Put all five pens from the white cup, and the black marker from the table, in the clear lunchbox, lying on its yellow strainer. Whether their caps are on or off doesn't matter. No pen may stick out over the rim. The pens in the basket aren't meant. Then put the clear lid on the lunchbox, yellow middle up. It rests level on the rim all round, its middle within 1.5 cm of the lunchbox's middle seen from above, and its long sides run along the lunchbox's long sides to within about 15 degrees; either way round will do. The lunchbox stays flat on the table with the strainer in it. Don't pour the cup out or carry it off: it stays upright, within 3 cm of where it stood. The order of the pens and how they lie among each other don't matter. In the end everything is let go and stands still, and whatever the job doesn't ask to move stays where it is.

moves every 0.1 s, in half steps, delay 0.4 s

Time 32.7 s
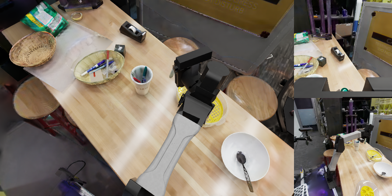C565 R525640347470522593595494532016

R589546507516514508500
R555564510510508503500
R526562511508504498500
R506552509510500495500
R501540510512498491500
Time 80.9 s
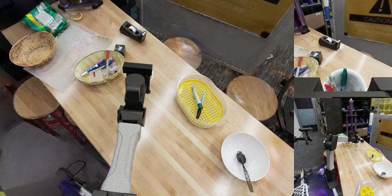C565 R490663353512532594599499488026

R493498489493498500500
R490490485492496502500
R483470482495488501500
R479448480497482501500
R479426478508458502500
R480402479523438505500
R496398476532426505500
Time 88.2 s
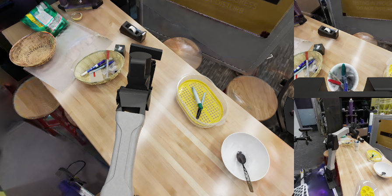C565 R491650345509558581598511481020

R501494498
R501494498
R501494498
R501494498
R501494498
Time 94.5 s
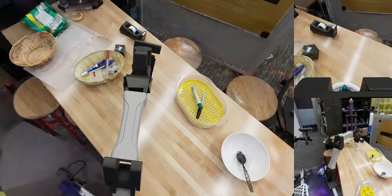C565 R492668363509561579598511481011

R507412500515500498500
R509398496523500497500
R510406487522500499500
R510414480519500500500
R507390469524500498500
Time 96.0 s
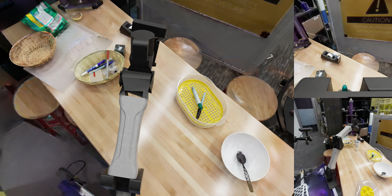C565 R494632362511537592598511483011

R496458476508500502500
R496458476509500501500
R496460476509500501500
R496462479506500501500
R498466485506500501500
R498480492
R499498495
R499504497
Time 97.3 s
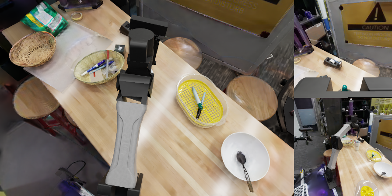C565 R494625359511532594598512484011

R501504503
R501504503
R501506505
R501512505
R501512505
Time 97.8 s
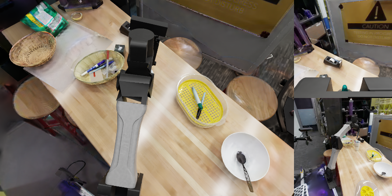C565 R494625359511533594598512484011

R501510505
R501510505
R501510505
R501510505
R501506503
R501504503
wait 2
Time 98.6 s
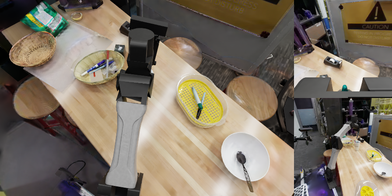C565 R494625359511534594598512484011

R503502495499494497507
R505502491499488495500
R522504479497482493500
R536498463497478489500
R561494446495474485500
R576484429498470480500
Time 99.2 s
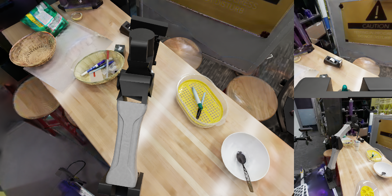C565 R494626359510534593598513485011

R585488418499468478500
R583502413497468477500
R578522414493466477500
R571536421490466478500
R572544424487466478500
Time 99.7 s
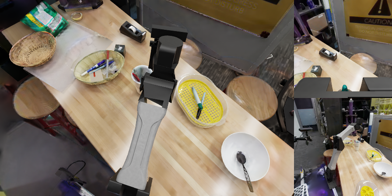C565 R509632354503540592599508493011

R572550427486468480500
R571558440487472483500
R569572455487476487500
R548576482488484493500
R529570502490490497500
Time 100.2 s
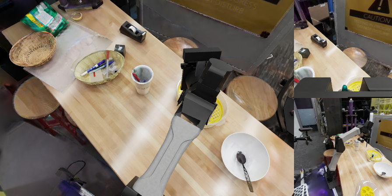C565 R533640336496546589600496507011

R510562511491494499500
R498566515491494504500
R498576515487496506500
R498586515484498507500
R495578532484498504500
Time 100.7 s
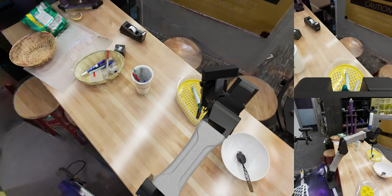C565 R546654330493554584599495512011

R494564545487500499500
R492548559493500496500
R492538559497500493500
R497544552497502493500
R497552547494502494500
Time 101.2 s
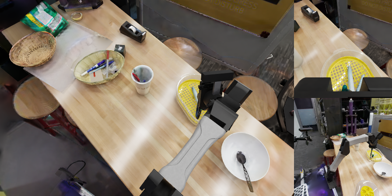C565 R547667333489560579599502512012

R498554538492502493500
R498554529491502495500
R499546521491502495500
R501538514492502498500
R498528511494500499500
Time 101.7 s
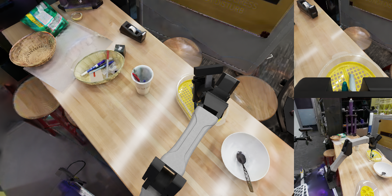C565 R544677343488562577599501515012

R497520510
R494512506
R495506504
R495506504
R494506506
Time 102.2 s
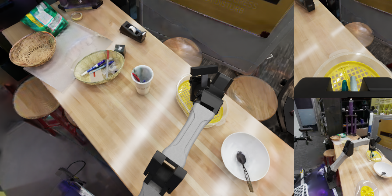C565 R544683345488565575599502515012

R495506504
R495506504
R495506504
R495504504
R496504502
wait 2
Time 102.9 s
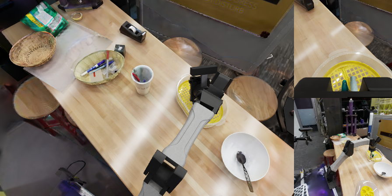C565 R544684346488566575599501514012

hold
hold
hold
hold
hold
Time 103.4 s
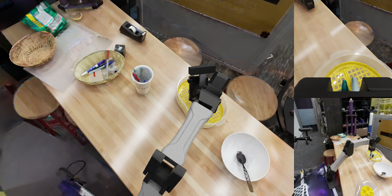C565 R543684346489566574599501515012

R501500498500500500514
R501500498500500500508
hold
R503496499500500500495
R502494501500500500505
R502494501
R502494501
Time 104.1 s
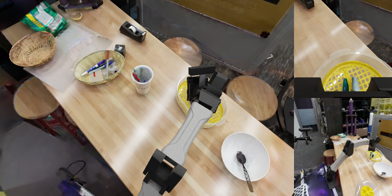C565 R543685346488566574599501515014

R500496500
hold
hold
R499490497501500498500
R499482497503500499500
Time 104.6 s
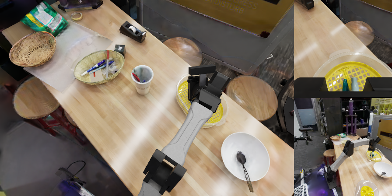C565 R544684346489566574599501515019

R502454497509502496500
R504426498516504493500
R484390495522506490500
R463356492528510489500
R423346488527514491500
R392352493527514493500
R364378497523512497500
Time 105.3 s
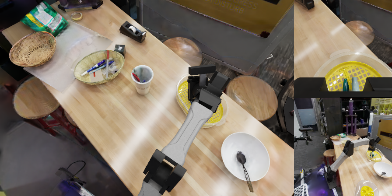C565 R543683346489566574599501514019

R358406496520512503500
R367424492516514505500
R377430486515518507500
R384428490516518505500
R386426492519514504500
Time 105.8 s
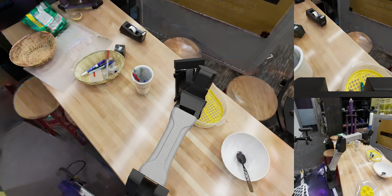C565 R522662343493558581599497510019

R415450502518510501500
R444478508515508502500
R475502506508506502500
R494514499503504502500
R498502496
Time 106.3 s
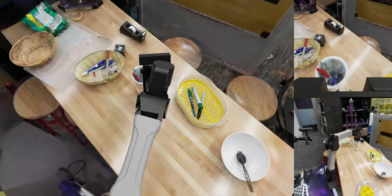C565 R495653342494555584600499508019

R499494497506502501500
R498488499507502500500
R499486497507502500500
R499488497506502501500
R499488497506502501500
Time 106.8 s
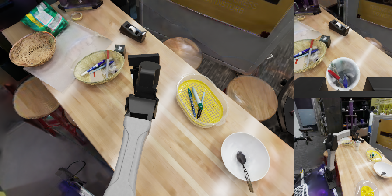C565 R492656343494555583600500507019

R498488496506502501500
R496484495506502501500
R498480496507502500500
R501482498
R500490500
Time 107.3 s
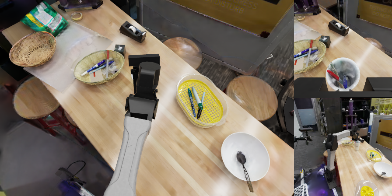C565 R492657343495555584600500507019

hold
R500512500
R501512498
R500512500
R500508500
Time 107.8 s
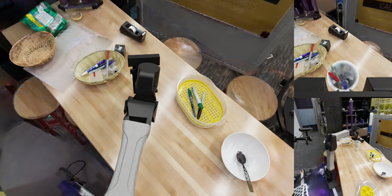C565 R492653343496550586600499505019

R500506500
R500506500
R500506500
R500506500
R500506500
R500506500
R500506500
R500506500
R500506500
R504494505503504499540
R508482510510510499540
R504476516517518499538
R499472521524522498516
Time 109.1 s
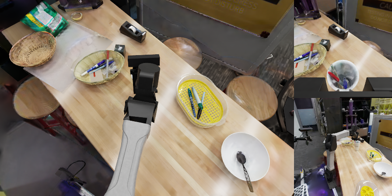C565 R492653343496551586600499505019

R491466523532524498505
R487448522539526498500
R489434522544528496500
R491426523547530496500
R493432524547532496500
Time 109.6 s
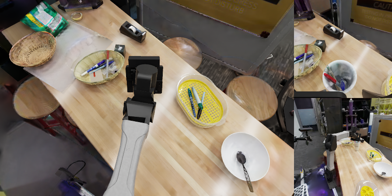C565 R492658344503550587600499497071

R494442525544532496500
R493450524543530498500
R489454522542528497500
R492470521533518499500
R492484521526510499500
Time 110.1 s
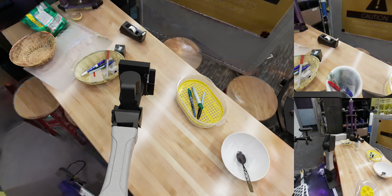C565 R488657348519534592598497481071

R500494523519504500500
R501506526512502500500
R500510528509500501500
R502512527
R503508525
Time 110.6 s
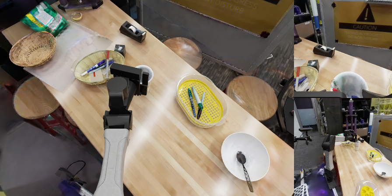C565 R486657351528521594596498472071

R504506521504500500500
R501504517
R502504513502500501500
R501496510
R501494510
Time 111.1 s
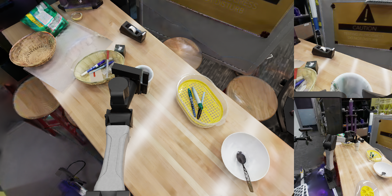C565 R486661355528521594596498472071

R501494510
R501494510
R501494510
R501494510
R502494508
R500494507
R500494504
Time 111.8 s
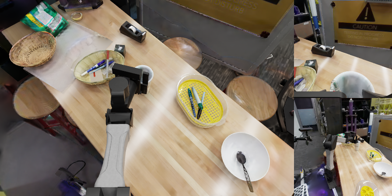C565 R486663355528522593596498472071

R501494503
R500494500
R500494500
R501494498
R500496500
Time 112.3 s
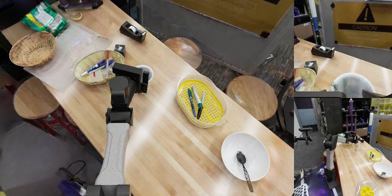C565 R487663356529521594596499471071

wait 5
R501498498
R503496499
R503496499
R503496499
hold
hold
hold
hold
R501498498500500500460
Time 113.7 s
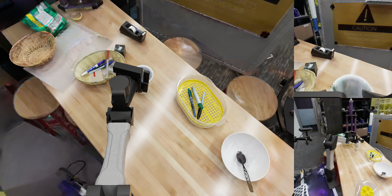C565 R487662357529520594596499471071

R500498500500500500460
R500498500501500498460
R504502498499502497481
R505506496
R505506496
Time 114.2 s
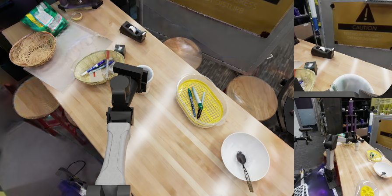C565 R486661357527520594596500473036

R505506496
R505506496
R502506497
R502506497
R504506498497500493500
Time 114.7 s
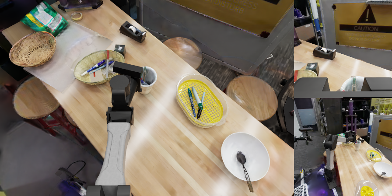C565 R486661357527520594596500473016

R505504499497498486500
R509508496495496481500
R511512497494496475500
R509518496493496481500
R508524495491498488500
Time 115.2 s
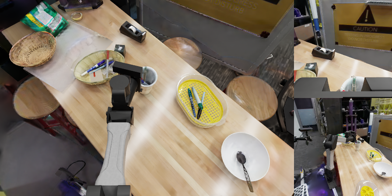C565 R487661357528520594596497472016

R506526494492498493500
R503526495493500496500
R503524495492500498500
R503524495491500499500
R503524495491500499500
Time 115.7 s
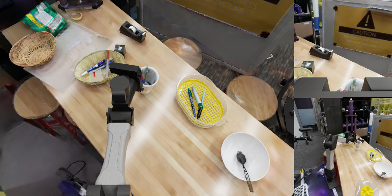C565 R488660357528517594596487474016

R503524495491500499500
R501524494491500499500
R500524496492500502500
R500522496492500502500
R500522496493500500500
R500520496493500500500
R500520496495500501500
R501518498495500501500
R501516498495500501495
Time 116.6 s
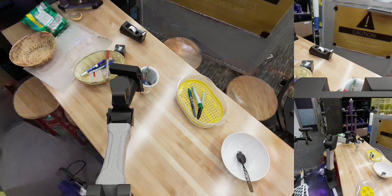C565 R489661357528517594596486474017

R501514498495500501495
R501514498495500501495
R501514498495500501505
R501514498
R502514497
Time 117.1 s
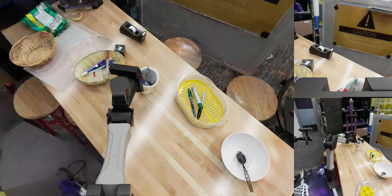C565 R489661356528518594596486475016

R502512497
R502512497
R502512497
R501512498
R502512497
R502512497
R502512497
R501512498
R502512497496500500514
R502512497496500500506
R501512498
R503510499497502501493
R503508499
R503508499
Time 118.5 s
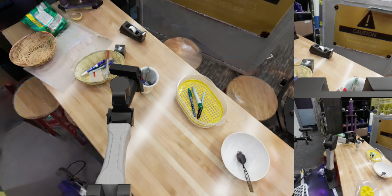C565 R488662356527518594596486475028

R503508499
R501508498
R502504501
R501500503
R497500505
R495498509
R491498511
R487498513
R482500517499502502500
R476504520497500501500
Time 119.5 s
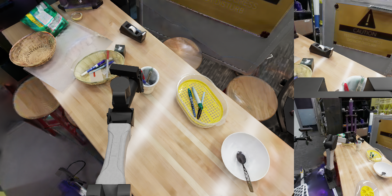C565 R489662356528519594596485475020

R476486516
R477468512499496502500
R475454506498492503500
R475440506499490506500
R477440500493482512500
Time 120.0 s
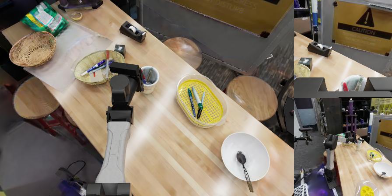C565 R488662357529522593595484474020

R477442495488476516500
R486438492487474518500
R492438490489472519500
R490440489491472518500
R487442490491470518500
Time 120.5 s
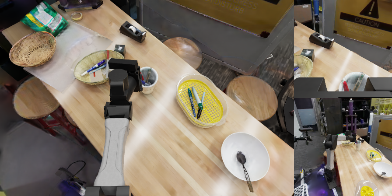C565 R487663353525538589597483480020

R488442493491470518500
R489440495491468518500
R492436502496470514500
R494434506502472513500
R493438519512480507500
